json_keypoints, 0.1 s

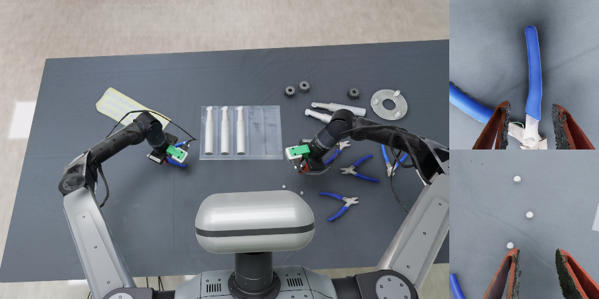R 393 -209 125, -19 37 -91, 98 13 -15, 27. L 499 234 33, -5 -9 -99, -84 55 -1, 31. Camera 28 43 1165, 39 -1 -92, -7 -100 -2
{"right": {"points": [415.4, -253.4, 234.1, 369.8, -212.5, 128.3, 415.8, -206.2, 121.3]}, "left": {"points": [504.9, 245.0, 152.7, 477.8, 248.0, 33.1, 520.5, 220.1, 33.5]}}

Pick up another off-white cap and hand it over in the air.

{"right": {"points": [399.8, -220.8, 228.8, 357.9, -181.5, 121.0, 402.5, -189.0, 110.9]}, "left": {"points": [488.8, 248.0, 200.8, 459.6, 231.4, 82.7, 504.9, 206.3, 86.4]}}
